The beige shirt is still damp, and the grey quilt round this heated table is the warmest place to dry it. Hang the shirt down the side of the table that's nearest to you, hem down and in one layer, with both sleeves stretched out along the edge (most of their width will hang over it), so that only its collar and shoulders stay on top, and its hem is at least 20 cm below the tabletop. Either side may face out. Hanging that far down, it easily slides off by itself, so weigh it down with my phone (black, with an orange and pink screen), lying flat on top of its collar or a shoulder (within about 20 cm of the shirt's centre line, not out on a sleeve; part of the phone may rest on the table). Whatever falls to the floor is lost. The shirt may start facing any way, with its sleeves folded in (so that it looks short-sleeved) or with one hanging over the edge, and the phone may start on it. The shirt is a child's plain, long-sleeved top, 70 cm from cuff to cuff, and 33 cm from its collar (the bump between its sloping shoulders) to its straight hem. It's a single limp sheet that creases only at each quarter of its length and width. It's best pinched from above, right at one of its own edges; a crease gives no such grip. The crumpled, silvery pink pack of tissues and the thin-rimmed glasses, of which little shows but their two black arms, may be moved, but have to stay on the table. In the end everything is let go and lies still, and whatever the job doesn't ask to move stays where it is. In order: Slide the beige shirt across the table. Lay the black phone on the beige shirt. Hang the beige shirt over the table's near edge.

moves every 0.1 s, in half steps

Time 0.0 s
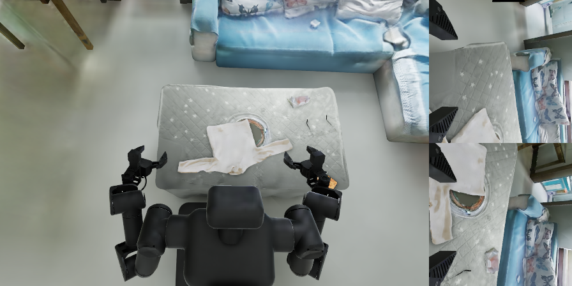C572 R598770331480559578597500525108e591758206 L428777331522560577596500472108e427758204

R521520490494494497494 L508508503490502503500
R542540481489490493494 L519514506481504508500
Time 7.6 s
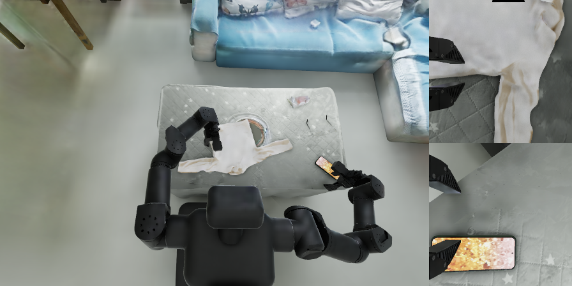C572 R668833302486598511564501577081e635729228 L497830353501600497402500479035e458723306

R529496557495502491500
R516498534497502494500
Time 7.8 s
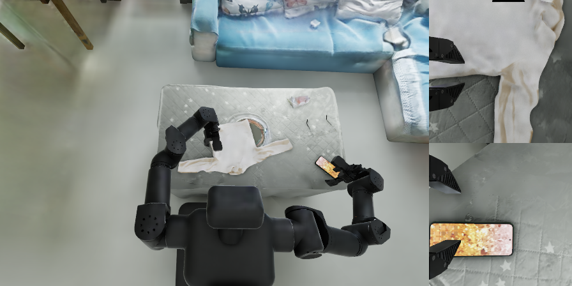C572 R670833307489599509564500577081e635730233 L497830353501600497402500479035e458723306

R511498527498502496500
R515502524496502496500
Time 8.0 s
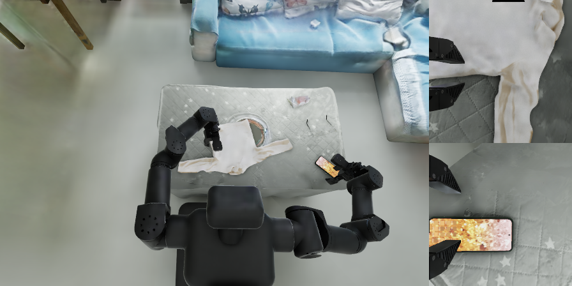C572 R672833309490599508564501576081e635730236 L497830353501600497402500479035e458723306

R515498528498502496500
R511498525498502496500
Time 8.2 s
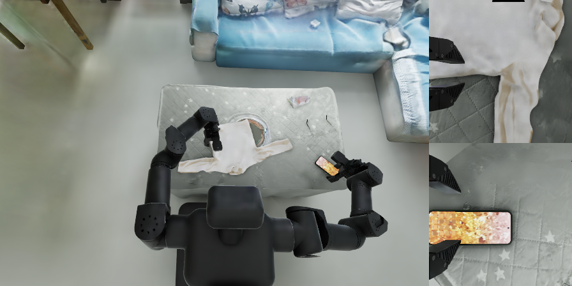C572 R673833311492599506565500576081e635731240 L497830353501600497402500479035e458723306

R508500519
R506500517500502498500
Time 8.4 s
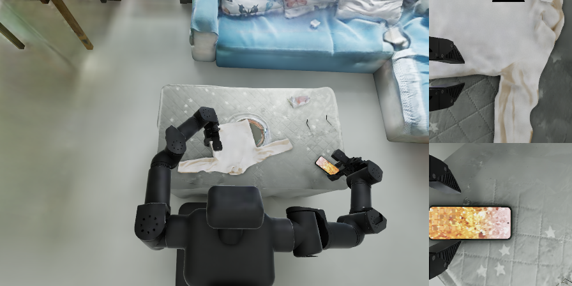C572 R675833313493600506565500576081e634731242 L497830353501600497402500479035e458723306

R506502513
R503502512498502498500
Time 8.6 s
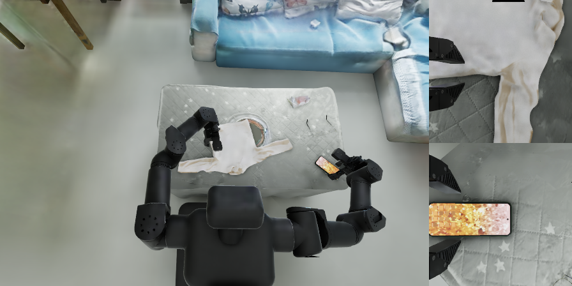C572 R675833314494600505566500575081e634731244 L497830353501600497402500479035e458723306

R503502512
R502502514
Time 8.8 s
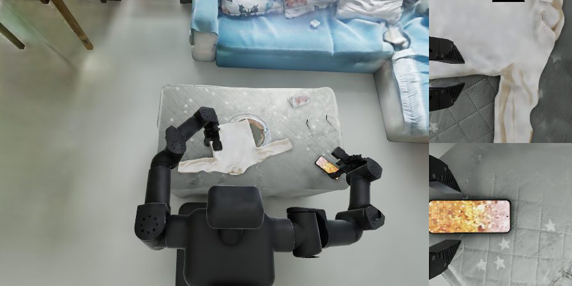C572 R676833315494600505566500575081e634731245 L497830353501600497402500479035e458723306

R499502506
R496502502
